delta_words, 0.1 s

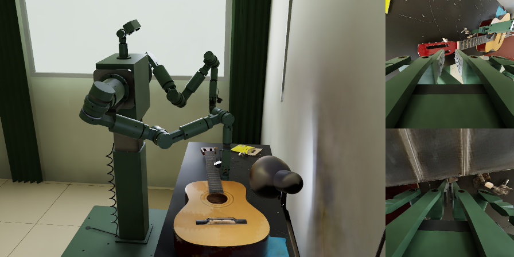R 152 875 1581, -1 100 1, 11 -1 99, 5. L 105 669 1966, -6 82 -57, -8 -57 -82, 23. Camera 891, 0 34 94, 100 0 0

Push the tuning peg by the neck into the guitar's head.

R right 6 up 9 tipaway 0 close 5 L right 0 open 2
